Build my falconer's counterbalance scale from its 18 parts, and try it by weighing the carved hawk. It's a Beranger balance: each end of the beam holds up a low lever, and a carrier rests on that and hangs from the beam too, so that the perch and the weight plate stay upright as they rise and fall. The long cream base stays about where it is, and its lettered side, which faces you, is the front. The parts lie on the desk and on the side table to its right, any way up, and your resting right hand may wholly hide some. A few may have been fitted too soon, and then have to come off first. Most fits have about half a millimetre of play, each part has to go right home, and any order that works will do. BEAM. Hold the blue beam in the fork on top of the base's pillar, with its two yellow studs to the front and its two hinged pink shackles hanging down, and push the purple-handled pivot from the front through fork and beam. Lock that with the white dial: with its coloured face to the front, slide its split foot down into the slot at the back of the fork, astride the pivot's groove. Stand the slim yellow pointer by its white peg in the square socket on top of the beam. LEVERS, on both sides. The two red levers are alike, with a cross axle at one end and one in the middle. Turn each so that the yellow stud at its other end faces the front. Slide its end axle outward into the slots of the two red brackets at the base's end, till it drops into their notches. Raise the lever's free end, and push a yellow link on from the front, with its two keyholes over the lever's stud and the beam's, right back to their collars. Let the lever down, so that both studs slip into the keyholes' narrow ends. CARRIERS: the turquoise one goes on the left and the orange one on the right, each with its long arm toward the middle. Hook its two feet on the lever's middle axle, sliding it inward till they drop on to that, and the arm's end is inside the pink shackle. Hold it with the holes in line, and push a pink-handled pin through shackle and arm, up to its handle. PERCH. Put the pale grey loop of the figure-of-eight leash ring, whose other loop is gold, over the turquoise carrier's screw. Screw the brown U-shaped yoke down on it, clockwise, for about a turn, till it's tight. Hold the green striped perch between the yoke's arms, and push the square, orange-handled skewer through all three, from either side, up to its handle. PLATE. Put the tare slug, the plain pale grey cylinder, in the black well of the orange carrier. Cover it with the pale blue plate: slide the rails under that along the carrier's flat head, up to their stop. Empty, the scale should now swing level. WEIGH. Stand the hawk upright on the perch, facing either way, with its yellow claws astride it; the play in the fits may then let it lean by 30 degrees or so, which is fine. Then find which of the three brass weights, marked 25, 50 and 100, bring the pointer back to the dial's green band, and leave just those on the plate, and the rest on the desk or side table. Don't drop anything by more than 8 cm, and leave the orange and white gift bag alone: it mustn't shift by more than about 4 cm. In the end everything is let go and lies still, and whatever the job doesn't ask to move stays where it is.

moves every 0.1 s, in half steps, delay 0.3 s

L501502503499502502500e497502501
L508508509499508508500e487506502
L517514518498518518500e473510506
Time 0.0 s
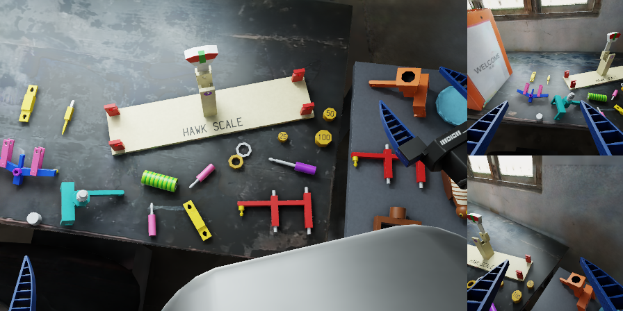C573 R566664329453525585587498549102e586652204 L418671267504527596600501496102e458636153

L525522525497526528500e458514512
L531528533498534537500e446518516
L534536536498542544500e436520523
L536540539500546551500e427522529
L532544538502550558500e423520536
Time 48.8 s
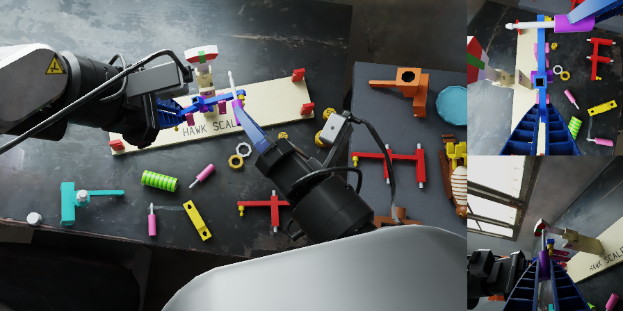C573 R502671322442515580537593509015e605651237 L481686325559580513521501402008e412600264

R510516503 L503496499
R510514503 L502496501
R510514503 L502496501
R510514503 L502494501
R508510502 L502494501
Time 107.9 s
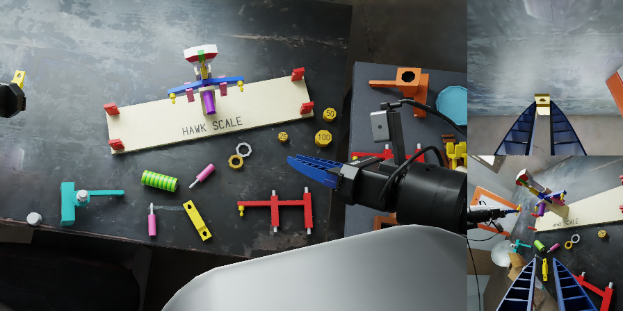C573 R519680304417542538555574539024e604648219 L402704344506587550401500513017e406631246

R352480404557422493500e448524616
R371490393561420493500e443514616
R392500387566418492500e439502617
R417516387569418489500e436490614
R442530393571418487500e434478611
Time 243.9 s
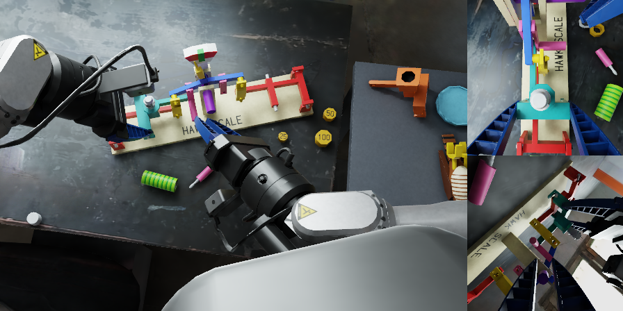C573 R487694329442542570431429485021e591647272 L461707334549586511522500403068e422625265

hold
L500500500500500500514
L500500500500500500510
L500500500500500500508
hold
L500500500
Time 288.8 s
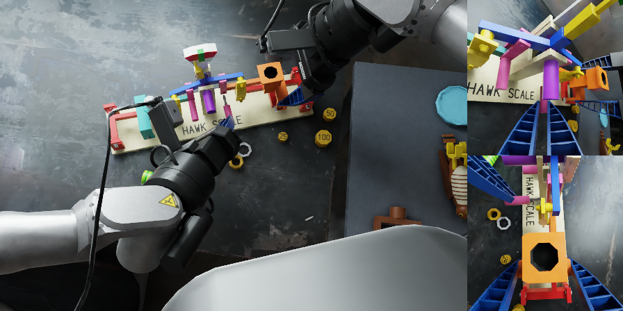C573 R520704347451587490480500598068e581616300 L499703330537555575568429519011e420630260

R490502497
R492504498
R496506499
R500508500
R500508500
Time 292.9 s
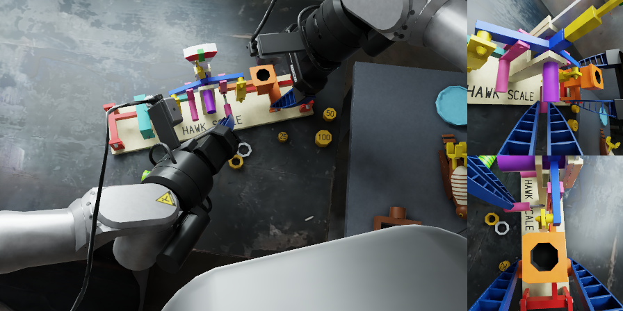C573 R517705347452587491480499598068e580616300 L499703330538554575568429517011e420630260

L499498508
L499500508
L499500508
L499498508
L499498508
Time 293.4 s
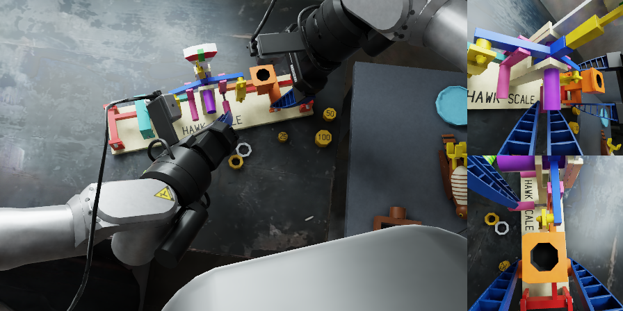C573 R517705347452587491480499598068e580616300 L499703332538554575569429516011e420630261

L499498510
L499498510
L499498508
L498498508
L498498508
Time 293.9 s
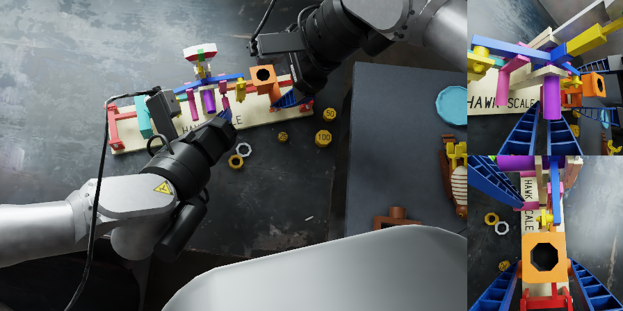C573 R517705347452587491480499598068e580616300 L498703334538554575569429516011e420629261

L499500510
L499500510
L499498510
L499498504
hold
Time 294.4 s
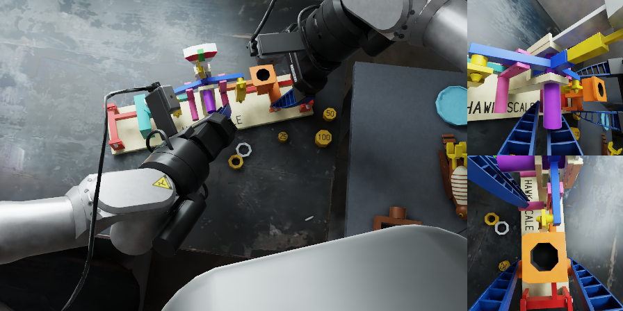C573 R517705347452587491480499598068e580616300 L498703335538554575569429516011e420629261

hold
hold
L499498502500500500514
L499498502500500500510
L499500502500500500507
L500500500
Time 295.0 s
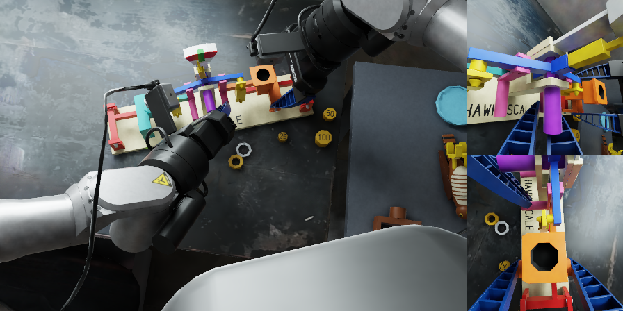C573 R517705347452587491480499598068e580616300 L498703336538554575569429516011e421629262

hold
hold
L496494492
L491488482
L483478469
L479474460
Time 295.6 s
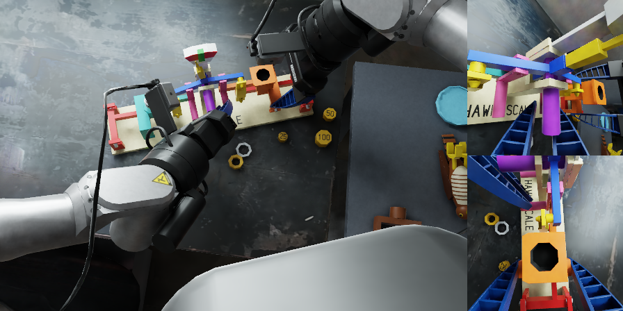C573 R517705347452587491480499598068e580616300 L498703336538554575568429516020e420628262

L488484473
L497496491
hold
hold
hold
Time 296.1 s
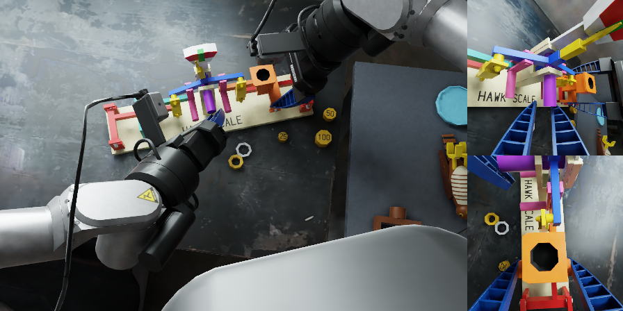C573 R517705347452587491480499598068e580616300 L495698330538554575568429517020e415625259

R500500500500500500514
R500500500500500500510
R500500500500500500508
hold
hold
hold
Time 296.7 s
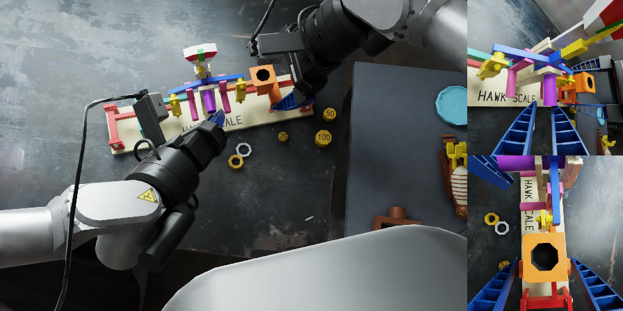C573 R517705347452587491480499598077e580616300 L495698330538554575568429517020e415625259

R506490502
R510480503
R518462504
R522450505
R513464504
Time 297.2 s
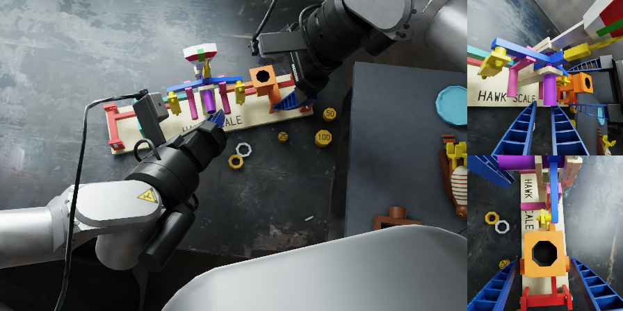C573 R518704347452587491480499598077e580616300 L495698330538554575568429516020e415625259

R501486503
R496498499
hold
R496498499
R496498499
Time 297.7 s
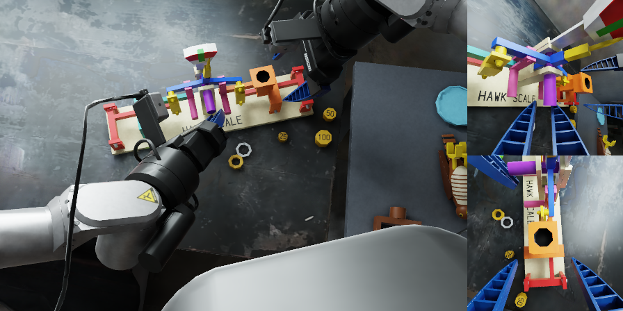C573 R522697348453588491481499598077e585612300 L495698330538554575568429516020e415625259

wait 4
R503500497501496498500e500500500
R511504491504490495500e507496498
R523508482507482492500e518490497
R541514471511474487500e530484493
R554516463514466483500e537480489
R562518451514460483500e544476487
R568520438512454481500e547474484
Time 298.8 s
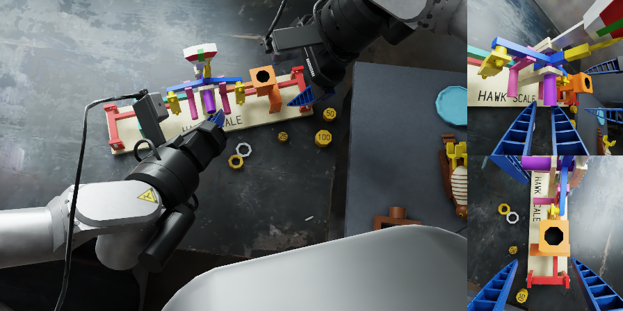C573 R524698345457589490471497596077e587611299 L495698330538554575568429516020e415625259

R577522426511450480500e549472480
R578518416510448482500e552468477
R580518408507448483500e553466473
R575514398504446487500e550468470
R570508394501448490500e546468469
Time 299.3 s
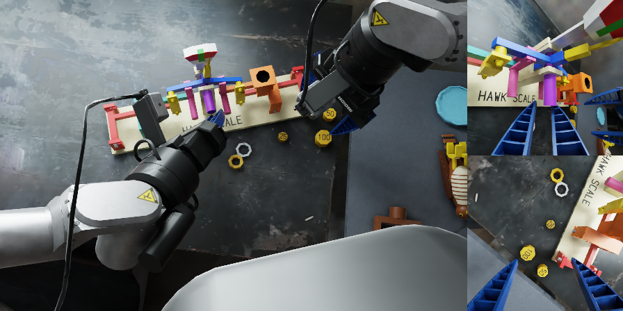C573 R538701333473596487439493579077e596605297 L495698330538554575568429516020e415625259

R565504391499452491500e544468468
R556500392497456495500e538470468
R543496398496460499500e533472469
R535494411494466498500e528476471
R527492425496474501500e522482478
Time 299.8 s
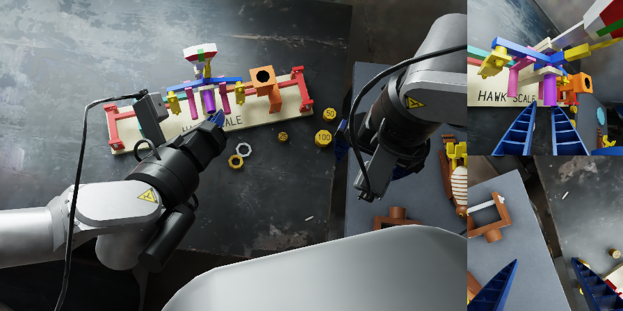C573 R556704309491598484409499542077e608597289 L495698330538554575568429516020e415625259

R519494441497480501500e517484480
R512496462497490501500e510492489
R505498485e504498495
hold
hold
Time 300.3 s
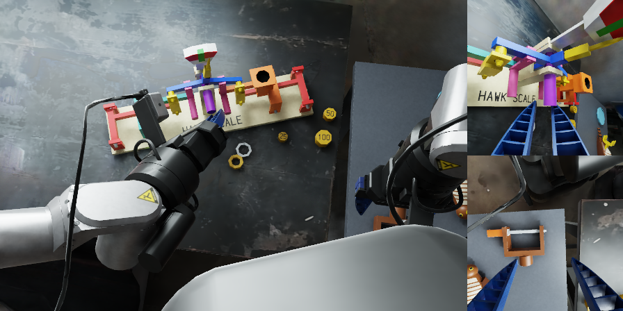C573 R564702288497598479401500515077e615591283 L495698330538554575568429516020e415625259

hold
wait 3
R499512496500500500460
R497522495500500500460
R499528491500500500460
R500528494500500500477
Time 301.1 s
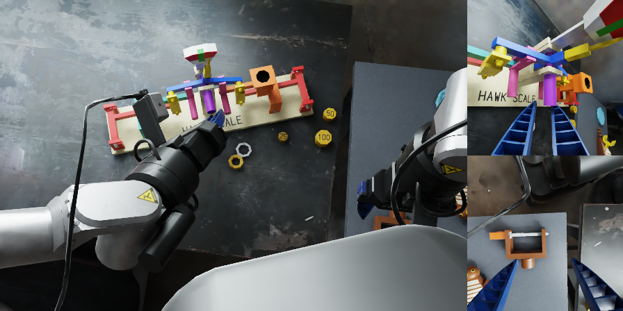C573 R565702287496598479401500514071e615591282 L495698330538554575568429516020e415625259

R501528492498500499489
R500528494
R502528494
R502528494
R502528492
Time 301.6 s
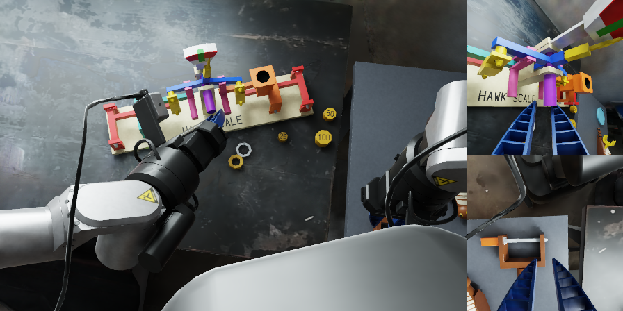C573 R564708285496598478401499514022e614595283 L495698330538554575568429516020e415625259

R501528492
R500526494
R501526496
R501522496
R501518496
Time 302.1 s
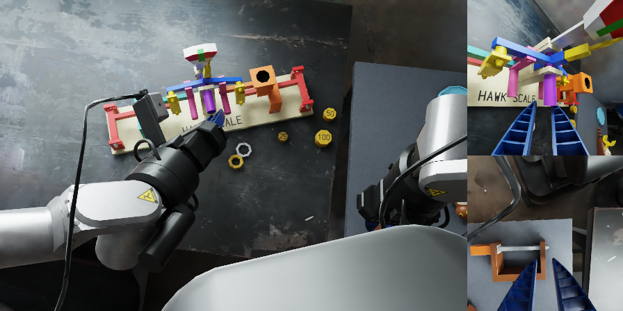C573 R564714283496598478401499514022e613599285 L495698330538554575568429516020e415625259

R501512496
R503508499
R502506501
R502504501
R502502501500500500478
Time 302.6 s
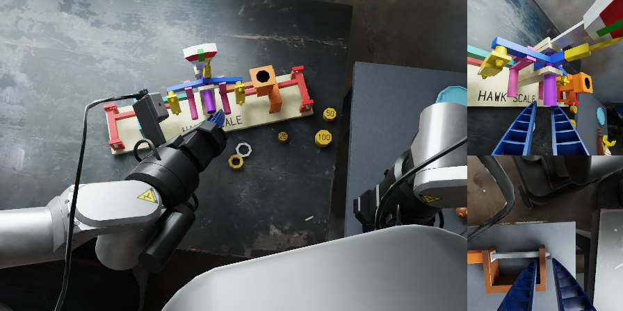C573 R564719282496598478401499514022e612602285 L495698330538554575568429516020e415625259

R502502501500500500478
R502502501501500498490
R502502501501500498493
R502502501500498500493
R502502501500498500493
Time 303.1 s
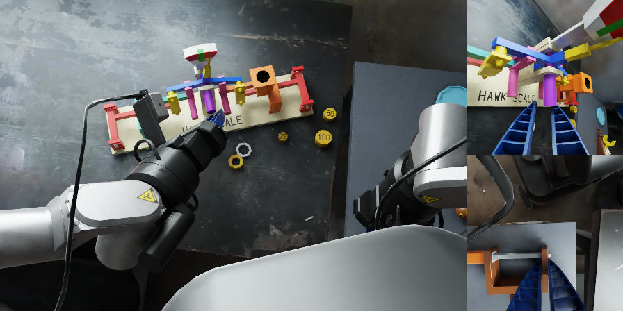C573 R564719282496598478401499514007e612602285 L495698330538554575568429516020e415625259

R502492501
R502482501
R502458501
R499442502
R498436508
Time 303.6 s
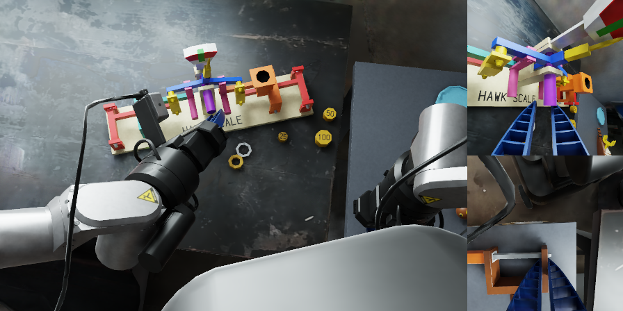C573 R564718282496597478401499513007e612601285 L495698330538554575568429516020e415625259

R498436506
R498462506
R498486506
hold
hold
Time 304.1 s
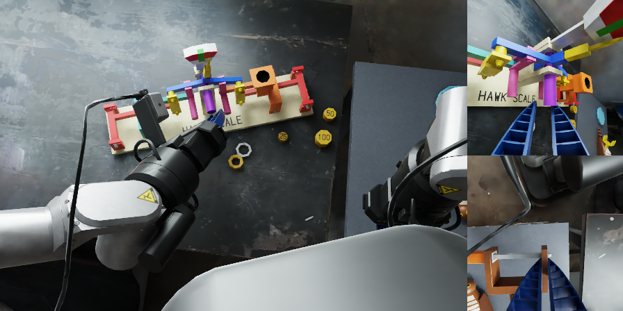C573 R564705282497597478401500514007e615593282 L495698330538554575568429516020e415625259

Le500500500
L500502500501502504500e502500501
L501504498499504508500e503498503
L503506499500506513500e506496506
L507506498501510517500e509494511
L509508497500514521500e511494512
L506510496498516525500e510492514
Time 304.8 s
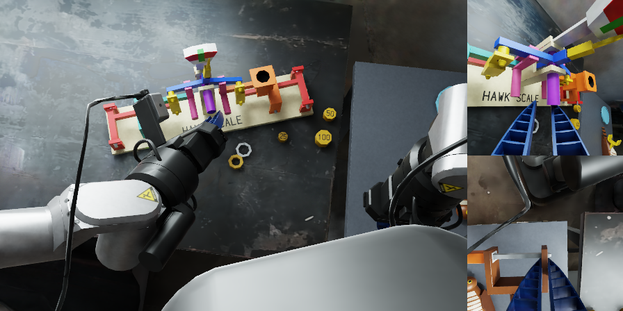C573 R564704282497598478401499514007e616592282 L494699330537556574572432515020e415625260

L508510494498516525500e514490515
L509510492500518527500e516490516
L510512489497522528500e516490516
L509514484496524530500e516488516
L511512485497526528500e516488516
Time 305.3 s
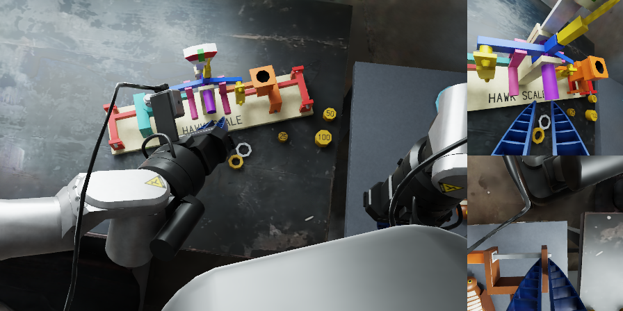C573 R564704282497598478401500514007e616592282 L495702328534564569586449506020e418623262

L513512479495528528500e516488516
L509512478493528529500e516486516
L510510476493530527500e518486516
L512508477494530525500e516486516
L511508474494530523500e517488514
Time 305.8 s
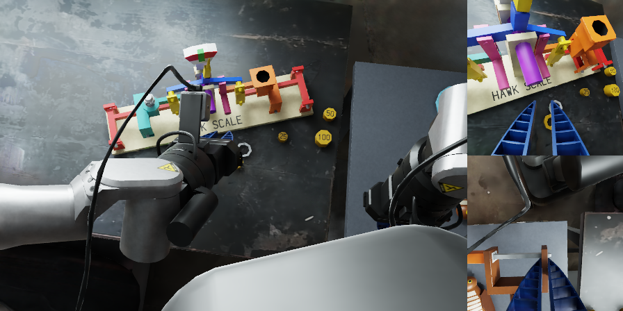C573 R564704282497598478401500514007e616592282 L497707323529576558595474486020e421621266

L511508472493528521500e515490513
L509506473494526519500e513490511
L510504476493524517500e513490511
L507502479494522513500e512490508
L507500485497518510500e508492507
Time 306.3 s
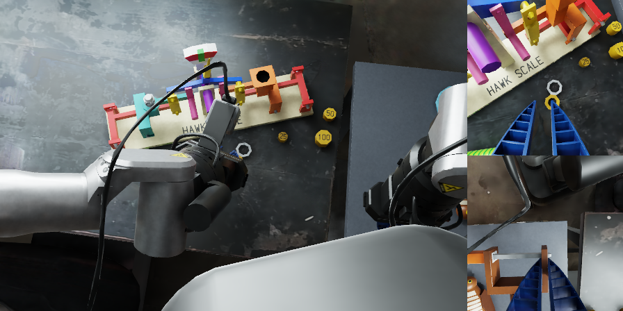C573 R564704282497598478401500514007e616592282 L498709316526585546592493462020e425618269

L506500489498514508500e507494504
L505502491498508506500e507498504
L503500497e503498503
hold
hold
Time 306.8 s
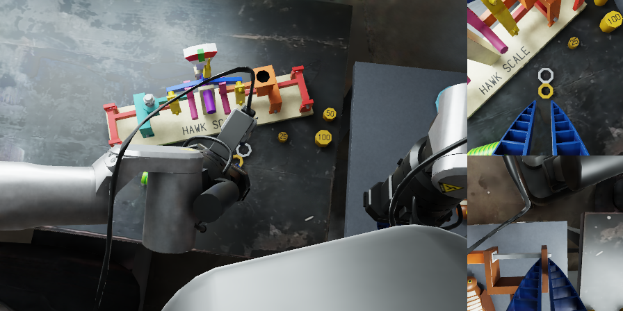C573 R564704282497598478401500514008e616592282 L499710312524589539586499449020e427617271

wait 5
L503510503500500500520
L506520508500500500520
L508526509501500498512
L508528509
L506526508
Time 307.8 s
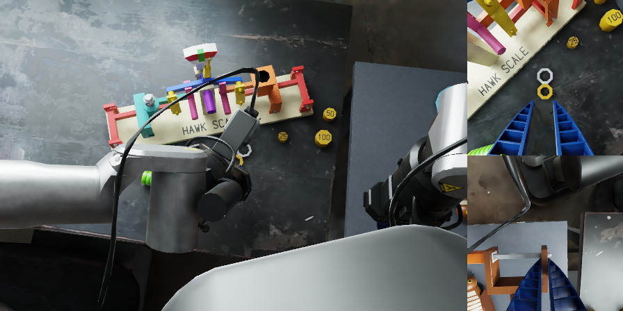C573 R564704282497598478401500514008e616592282 L500711312523589539586500448033e429617271

L506524508
L504518506
L505516504
L503510503
L501508503
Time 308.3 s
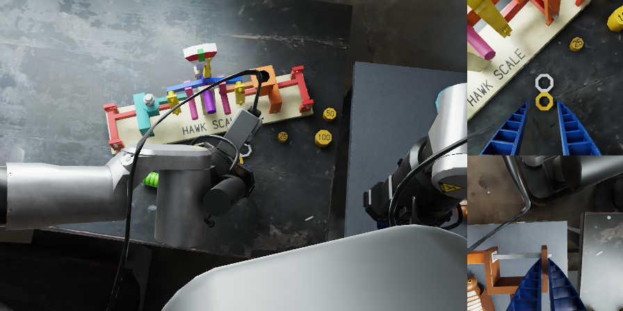C573 R564704282497598478401500514008e616592282 L502717315524589539586500448039e431621271

L502504501
hold
L501502498498500499461
L500502500498500499461
L500502500500500500475
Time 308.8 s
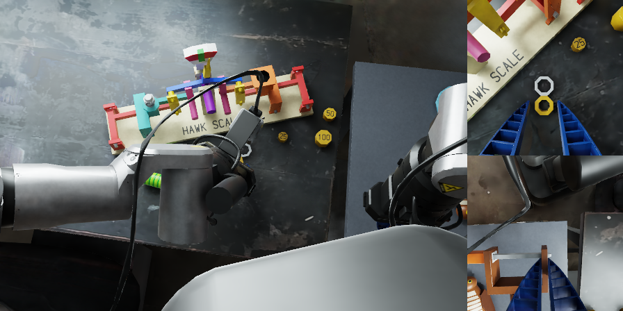C573 R564704282497598478401500514008e616592282 L502719315524589539586500448039e433622271

L500500500500500500476e497508495
L501500498500500500476
L500500500500500500476
L498490499
L498480499
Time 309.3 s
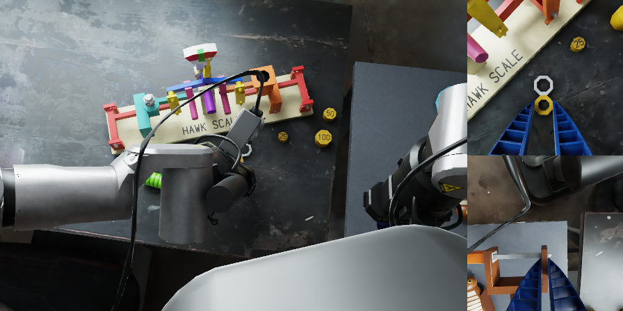C573 R564704282497598478401499514008e616592282 L502719315524589539585500448025e433622271

L499458502
L501442504
L502432507
L502432507
L502458507
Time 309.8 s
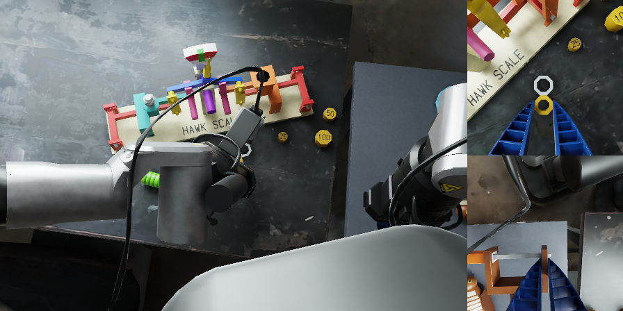C573 R564704282497598478401499514008e616592282 L502714314523589538585500448025e431620272

L503484505
hold
hold
L487488500500494500490e489496496
L457464497498480499490e464486486
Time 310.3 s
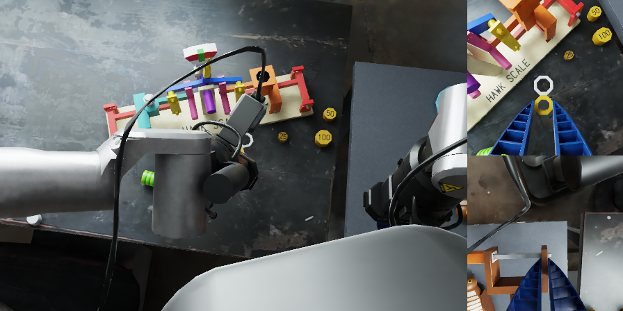C573 R564704282497598478401499514008e616592282 L502705315524589539585500448025e428613272

L421434491499464497490e437474473
L396412485503456499490e421464460
L389406479506456500490e421462453
L404416477508462501490e435466454
L438444484506476502490e460478468
L475476492504492501490e483492486
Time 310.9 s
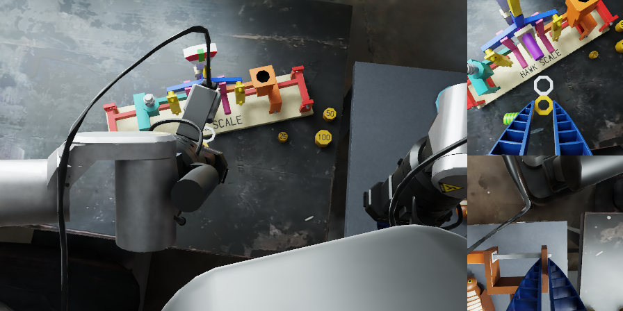C573 R564704282497598478401499514008e616592282 L485691312513589544596500473025e418608267

L496494499
hold
hold
hold
L497500516502494501490e504510501
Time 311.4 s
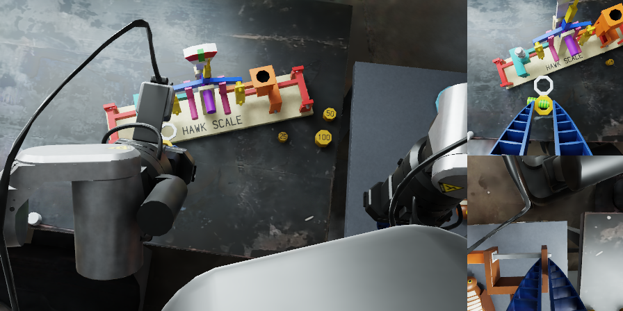C573 R564704282497598478401499514008e616592282 L474681310506587548599501487025e410604262

L490504549504482499490e514532509
L482512582505466497490e527558513
L470524585503456499490e536574512
L466530565497456497490e537570508
L476526534495468496490e525548502
L489512513499486497490e511522499
